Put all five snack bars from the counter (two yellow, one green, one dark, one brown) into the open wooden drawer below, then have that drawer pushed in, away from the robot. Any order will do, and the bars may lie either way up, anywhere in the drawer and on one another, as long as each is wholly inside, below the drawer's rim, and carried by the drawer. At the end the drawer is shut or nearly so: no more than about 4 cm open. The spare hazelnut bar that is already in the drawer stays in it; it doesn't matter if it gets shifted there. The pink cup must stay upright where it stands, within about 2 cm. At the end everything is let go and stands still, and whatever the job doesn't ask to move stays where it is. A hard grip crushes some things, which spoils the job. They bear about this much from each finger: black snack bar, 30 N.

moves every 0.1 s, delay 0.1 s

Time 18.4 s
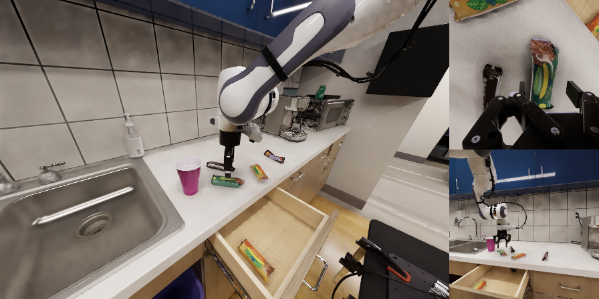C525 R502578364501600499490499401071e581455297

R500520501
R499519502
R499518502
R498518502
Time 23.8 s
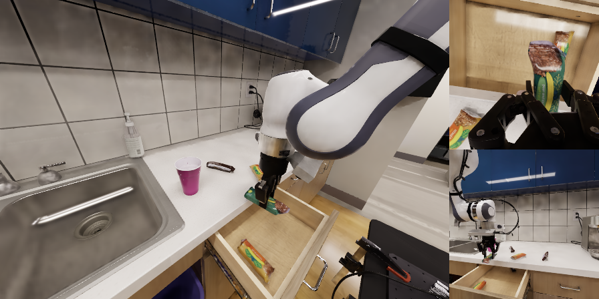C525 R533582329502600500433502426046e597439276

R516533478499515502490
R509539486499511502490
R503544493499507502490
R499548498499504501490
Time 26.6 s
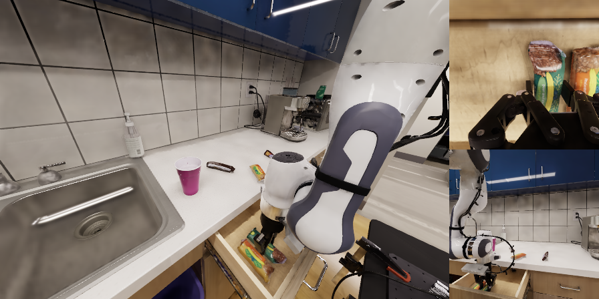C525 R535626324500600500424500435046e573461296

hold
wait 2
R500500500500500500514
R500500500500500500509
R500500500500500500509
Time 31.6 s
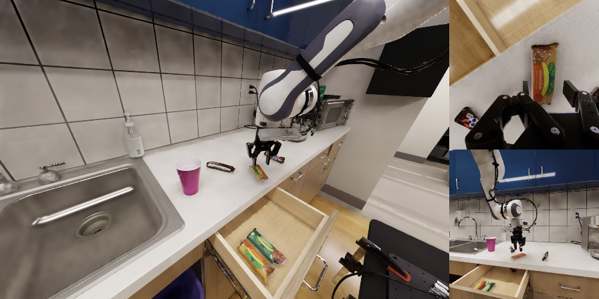C525 R537577381501600504401502484055e591448294

R497500499495500502500
R497500496495500502500
R497500495495500502500
R498499495495500502500
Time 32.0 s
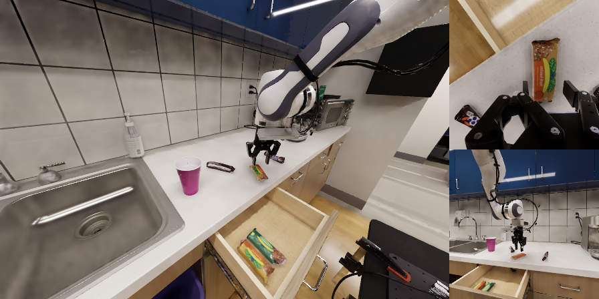C525 R537577382501600504401502485055e591449295

R498499495495500502500
R498499496496499501500
R498500497497498501500
R498500498
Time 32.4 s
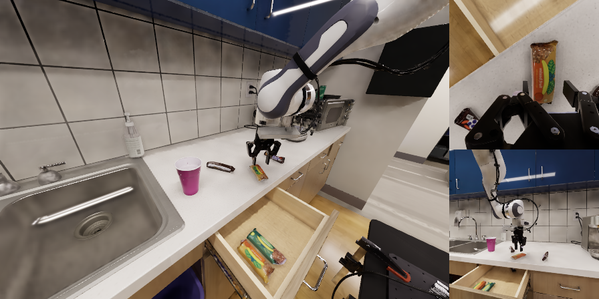C525 R537576381500600500401500486055e591449295

R498501499
hold
hold
hold
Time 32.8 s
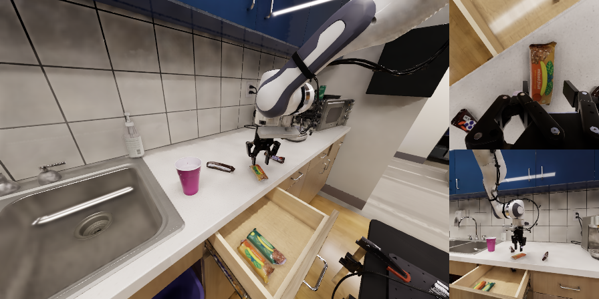C525 R536577381500600499401500484055e591449296

hold
hold
R500508501500499500512
R500515501500499500512
R500520502501498500510
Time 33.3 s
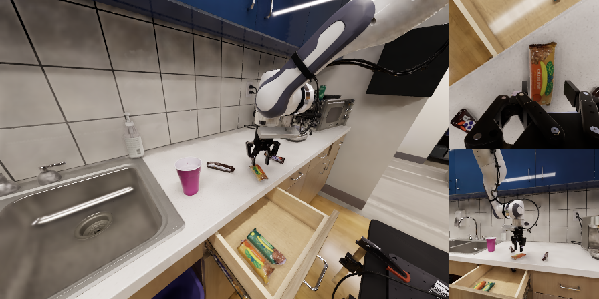C525 R536578381500600499401500484066e590450296

R499518503
R497516505
R497514506
R496512506
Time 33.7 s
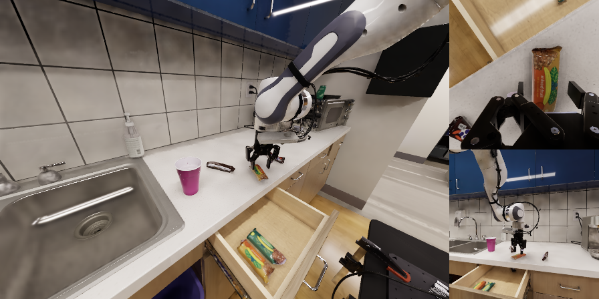C525 R537583380501600498402501483067e589451298

R497512506
R497512506
R497512505
R497511505
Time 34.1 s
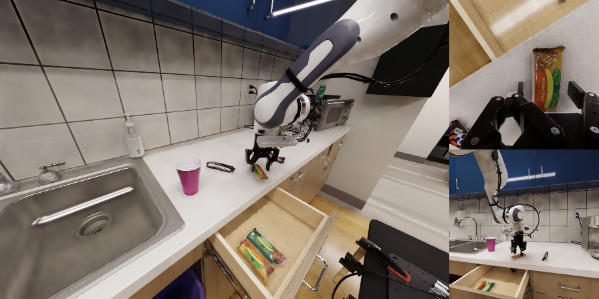C525 R537586380501600498402501482067e588453299

R496508505
R496504505
R496502505
R497501505
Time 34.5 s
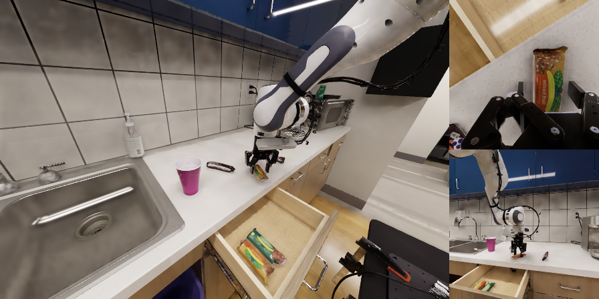C525 R537587381501600498402501482067e587453300

R497501505
R498502503
R499502501
hold
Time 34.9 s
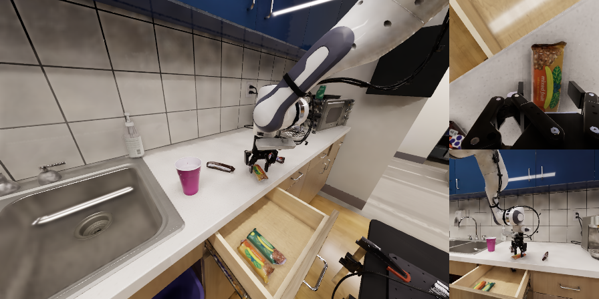C525 R536588382500600500402500482067e587454300

hold
R501500498
R501499498
R501499498
R502499498
R501499498
R501499498
R501498499
R501498499
R501498499
R501498499500499500460
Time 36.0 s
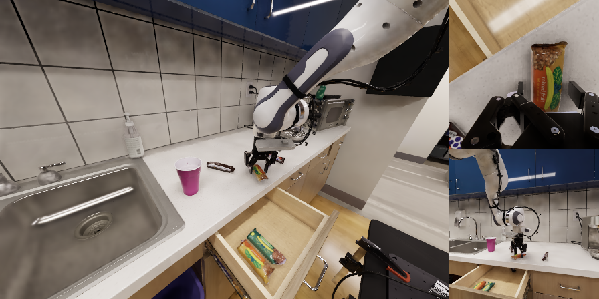C525 R536588382500600500402500482067e587454300

R501498499500499500460
R501498499500500500460
R500498499500500500460
R500499500500500500460
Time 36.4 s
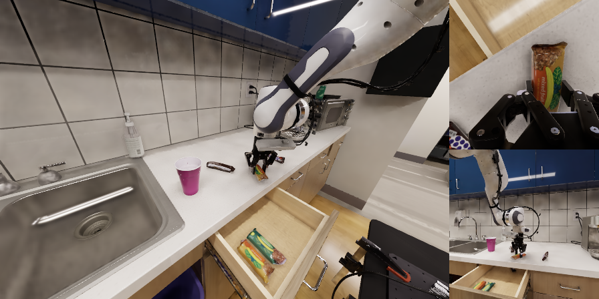C525 R536588382500600500402500482042e587454300

R500500500500500500460
R500500500500500500460
R500500500500500500460
hold
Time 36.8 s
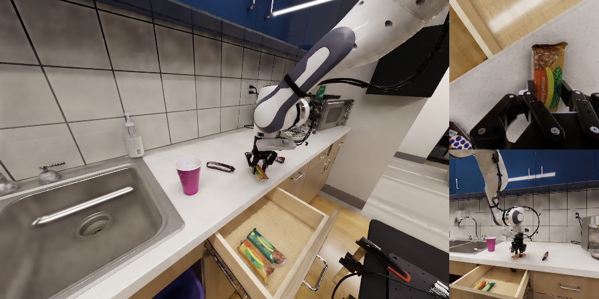C525 R536588382500600500402500482042e588453299

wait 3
R500492500
R500483499
R503475490499498500490
R507469480499496499490
R513476465498493498490
R517483455498490498490
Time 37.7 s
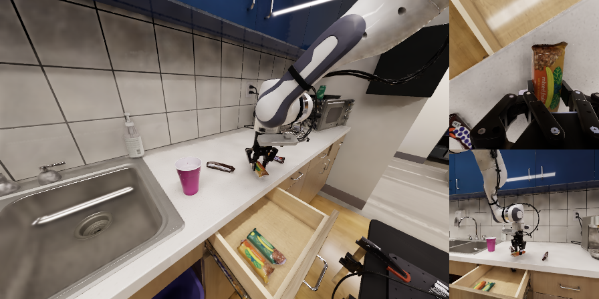C525 R536581380498600501402498479042e590450296

R520491449498488498490
R521495448499486498490
R520497450501485498490
R520497452502484498490
